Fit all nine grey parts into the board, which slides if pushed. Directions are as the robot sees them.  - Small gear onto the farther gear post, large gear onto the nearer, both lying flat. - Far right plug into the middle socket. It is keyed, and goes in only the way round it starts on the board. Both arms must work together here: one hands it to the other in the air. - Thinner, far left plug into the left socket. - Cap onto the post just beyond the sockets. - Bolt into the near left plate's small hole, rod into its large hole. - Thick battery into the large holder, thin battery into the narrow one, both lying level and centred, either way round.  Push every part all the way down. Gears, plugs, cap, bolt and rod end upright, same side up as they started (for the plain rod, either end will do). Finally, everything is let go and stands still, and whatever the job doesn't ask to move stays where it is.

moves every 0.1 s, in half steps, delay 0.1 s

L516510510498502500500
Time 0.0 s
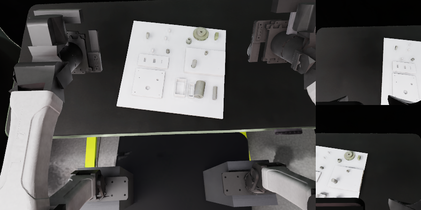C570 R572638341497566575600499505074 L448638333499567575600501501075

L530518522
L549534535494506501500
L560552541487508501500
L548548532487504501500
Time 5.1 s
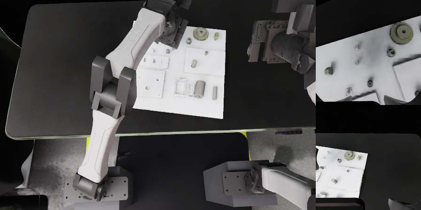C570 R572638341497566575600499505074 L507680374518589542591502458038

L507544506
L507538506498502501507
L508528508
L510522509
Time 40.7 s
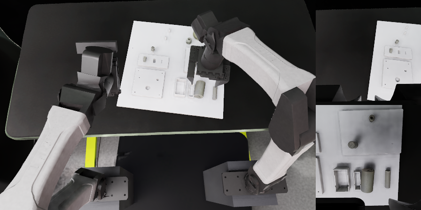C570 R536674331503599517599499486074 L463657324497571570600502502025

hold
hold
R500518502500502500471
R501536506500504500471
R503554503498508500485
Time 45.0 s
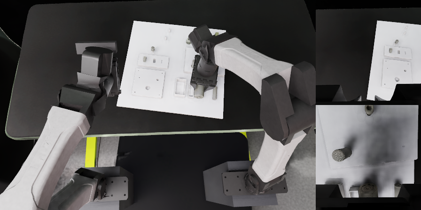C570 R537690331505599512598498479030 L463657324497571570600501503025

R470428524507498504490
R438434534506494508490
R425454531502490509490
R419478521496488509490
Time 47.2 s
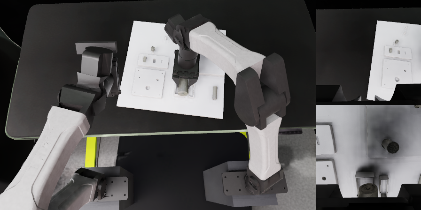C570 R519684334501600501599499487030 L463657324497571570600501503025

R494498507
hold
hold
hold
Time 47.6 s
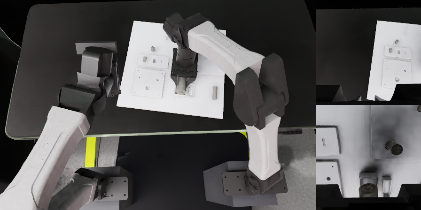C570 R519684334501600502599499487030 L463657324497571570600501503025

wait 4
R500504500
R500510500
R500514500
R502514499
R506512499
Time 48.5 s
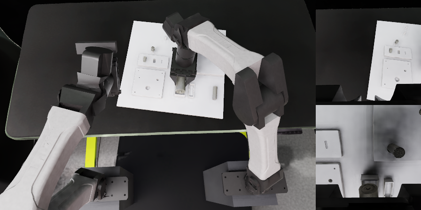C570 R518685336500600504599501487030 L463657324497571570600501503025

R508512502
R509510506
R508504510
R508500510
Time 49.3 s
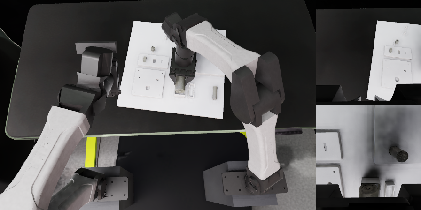C570 R518686336501600503599500487030 L463657324497571570600501503025

R508508502
R508512500504500501490
R509514498506500499490
R509514496513500499490
R509510498517500498490
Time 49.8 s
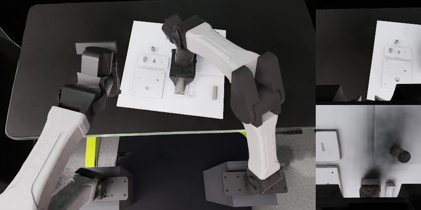C570 R518688336501600504599500487029 L463657324497571570600501503025

R508504500517500498490
R507496498519500498490
R507498498517500498490
R507498498515502496490
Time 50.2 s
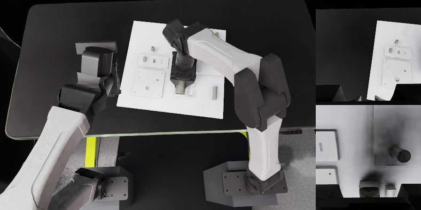C570 R518690336500599511599501488029 L463657324497571570600501503025

R507500498511502497490
R507500498509502498490
R507500498507502498490
R505500497505502497490
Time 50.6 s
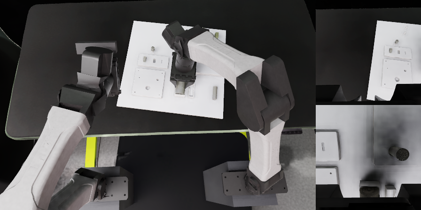C570 R518690336501599513599501488029 L463657324497571570600501503025

R507500498505502497490
R505500497
R505500497
R505500497
R504500499502500500520
R502498500500500500520
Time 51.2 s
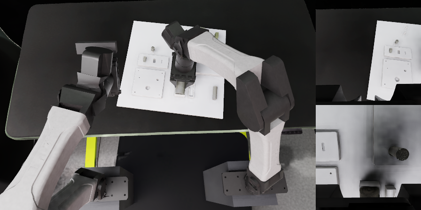C570 R518690336501599514599500488029 L463657324497571570600501503025

R500498500500500500519
R508498500
R509484498
R512470495
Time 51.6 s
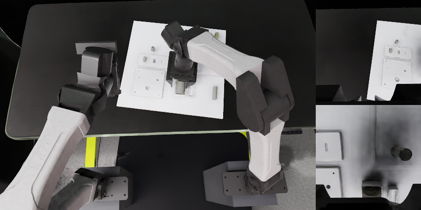C570 R517689336500599514599502487049 L463657324497571570600501503025

R523442489
R534416488
R554412488508500502500
R569414494513500505500
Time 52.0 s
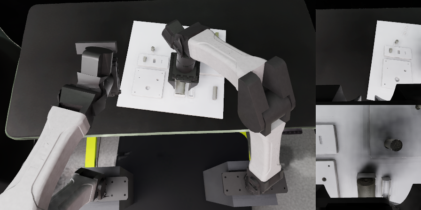C570 R520683332503600509599499488049 L463657324497571570600501503025

R580434493512500503500
R594464477
R596484468
R592488469501496496500
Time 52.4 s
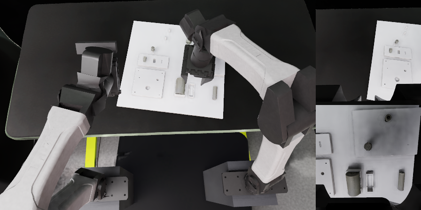C570 R532676331501599514599501485049 L463657324497571570600501503025

R582488475504496499500
R567490477504494499500
R557494477502494499500
R548496479
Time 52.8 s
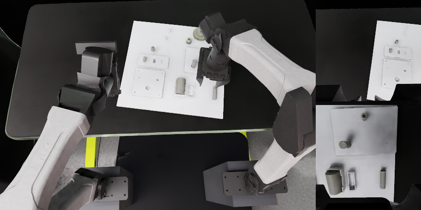C570 R542675330502599515599500485049 L463657324497571570600501503025

R542496481
R535498484
R528502486
R524506485
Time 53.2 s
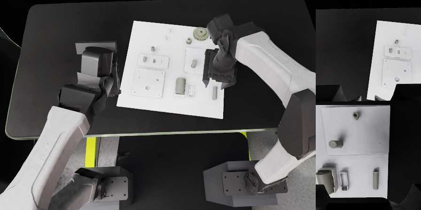C570 R546676329502599515599500486049 L463657324497571570600501503025

R524508485
R526508486
R524502485
R520498484
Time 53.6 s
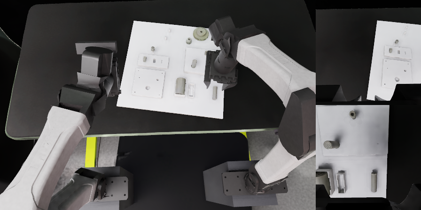C570 R547679329502599515599500487049 L463657324497571570600501503025

R516494485
R516494485
R513494487
R516494485
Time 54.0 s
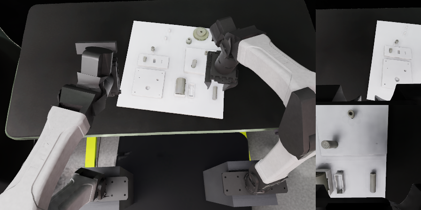C570 R548679329502599515599500487049 L463657324497571570600501503025

R513492491
R508496494
R503500497
R501502496
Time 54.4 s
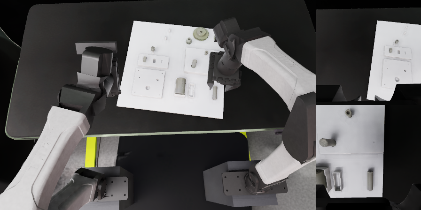C570 R549678328501599516599501488049 L463657324497571570600501503025

hold
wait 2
R501524504500502500485
R502542509500502500485
R502542507
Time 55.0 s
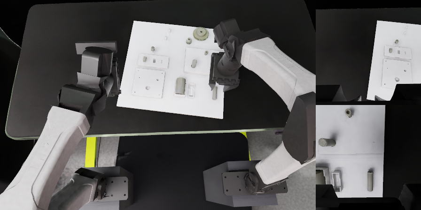C570 R549680329501598518599501487029 L463657324497571570600501503025

R503546503
R503550505
R503552503492502498500
R504550499492500498500
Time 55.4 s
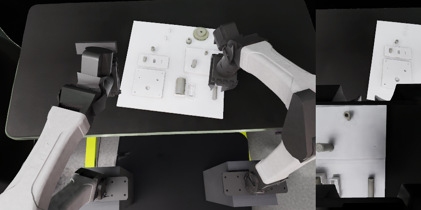C570 R549684330501598519599502487034 L463657324497571570600501503025

R504542499492500498500
R502538499492500498500
R502538500492500498500
R502538500492500498500
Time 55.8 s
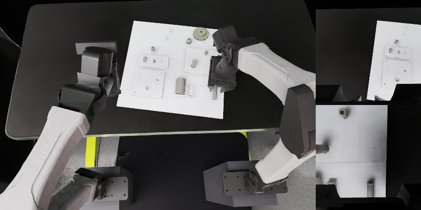C570 R549688331500598519599502487034 L463657324497571570600501503025

R502540499492500498500
R503534497492500498500
R503528495493500496500
R503524497495500497500
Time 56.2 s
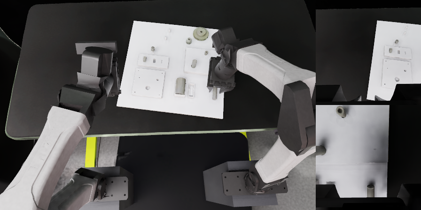C570 R549690331500598519599502487034 L463657324497571570600501503025

R503522497494500499500
R503522497494500499500
R503522497495500497500
R501518496494500499500
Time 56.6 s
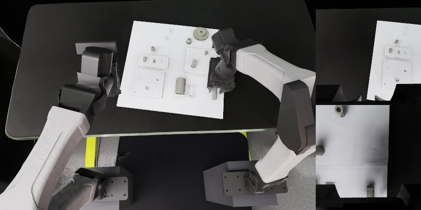C570 R550691331501598518599502487034 L463657324497571570600501503025

R500512498
R500504500
hold
hold
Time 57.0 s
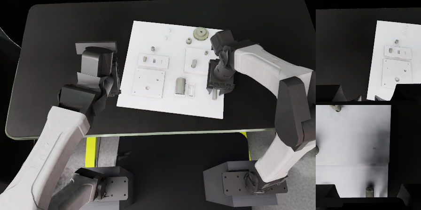C570 R550693330501599516599501487034 L463657324497571570600501503025

hold
R500498502500500500465
R500498502500500500465
R500498502500500500480
R500498502500500500489
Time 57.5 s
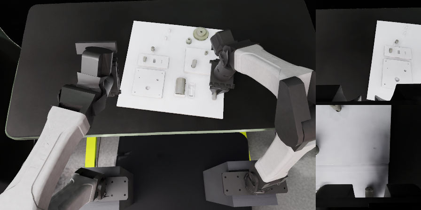C570 R550693330501599516599501487012 L463657324497571570600501503025

R500498502500502500489
R500498502500500500489
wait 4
R498484501
R496468501
R469458507498500501490
R445452514495500503490
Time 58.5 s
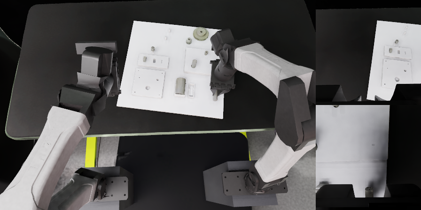C570 R550690329502599511599499487012 L463657324497571570600501503025

R424464517495500505490
R416482508490500506490
R421494502488502505490
R446496501495504505490
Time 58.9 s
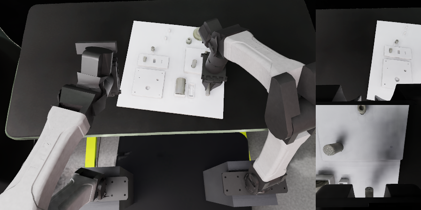C570 R540686331502600506599499489012 L463657324497571570600501503025

R454496501497504505490
R459494500497504503490
R456496502
R457498500497502503490
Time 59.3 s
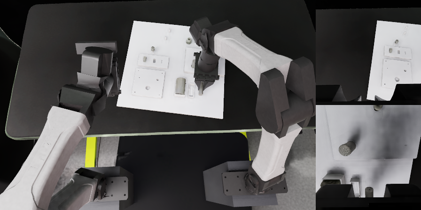C570 R535686332501600503599499488012 L463657324497571570600501503025

R463496499
R469502501
R471506499
R474510498
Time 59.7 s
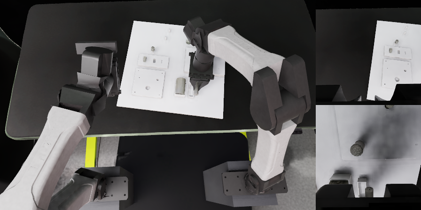C570 R532687332501600501599499487012 L463657324497571570600501503025

R476508498500502502490
R478504499
R481500502
R481496502
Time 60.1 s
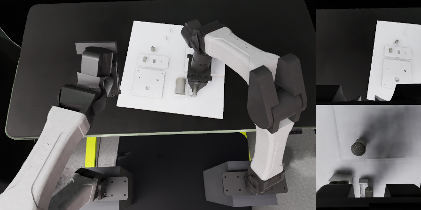C570 R531688331501600499599499487011 L463657324497571570600501503025

R481496502
R481496502
R485496501
R491498502
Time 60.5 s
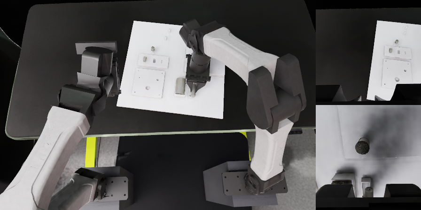C570 R529688331501600500599499487011 L463657324497571570600501503025

R497498503
hold
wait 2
R500504502
R500510502
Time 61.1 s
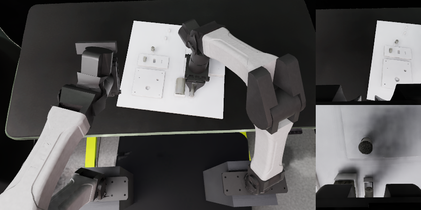C570 R529688331500600501599500486011 L463657324497571570600501503025

R500512502
R502514499
R506514499
R508514502
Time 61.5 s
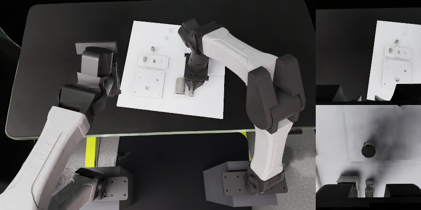C570 R528689332499600502599501486011 L463657324497571570600501503025

R509512504
R508508508
R508506510
R508508510
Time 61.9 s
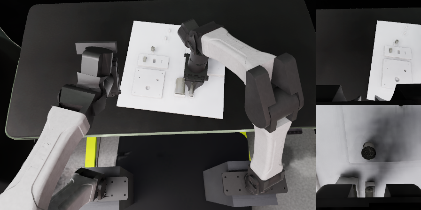C570 R528689333500600502599500486011 L463657324497571570600501503025

R507508506
R507510504
R507512504
R506512501500498500490
R506514499504498499490
R507514498509498498490
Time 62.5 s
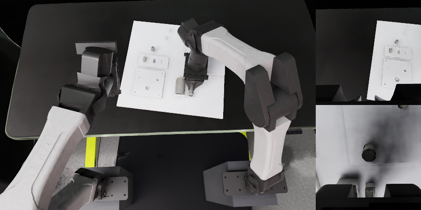C570 R528689333500600502599500486011 L463657324497571570600501503025

R507516496513498499490
R509510498515500497490
R507504498517500496490
R505500497517500496490
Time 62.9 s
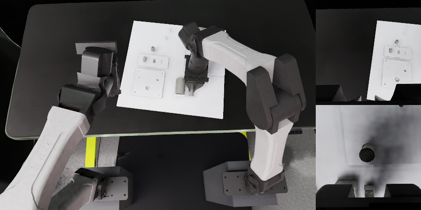C570 R529691333500600507599501487011 L463657324497571570600501503025

R505500497515500496490
R505502497515502496490
R505502497511502497490
R505502497507502498490
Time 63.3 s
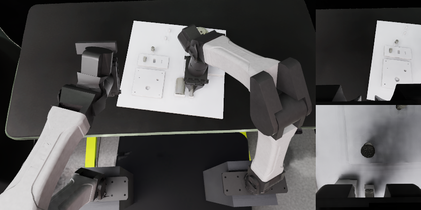C570 R529691333501599513599501488011 L463657324497571570600501503025

R505502497
R505502497
R505502497
R505502497
R505502497
R505502497
R502500499502502499514
R500498500500500500512
R500498500500500500511
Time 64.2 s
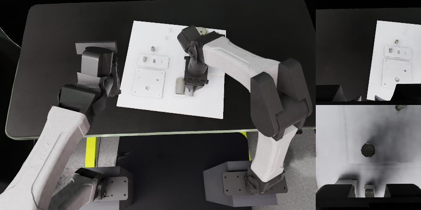C570 R528691333500599514599502487026 L463657324497571570600501503025

R506498499
R509486498
R510472494
R514456503502494499500
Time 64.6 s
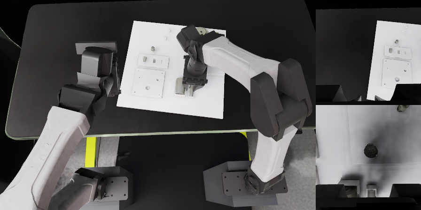C570 R528690333501599513599501487023 L463657324497571570600501503025

R515442514506488499500
R514438534516476502500
R518440545520466503500
R523444551522458501500
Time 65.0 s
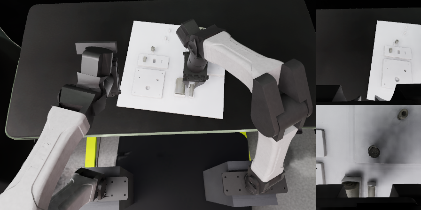C570 R528685336499599516600501496023 L463657324497571570600501503025

R526446556526454502500
R524448553526452502500
R523448549524454502500
R518456535518464500500
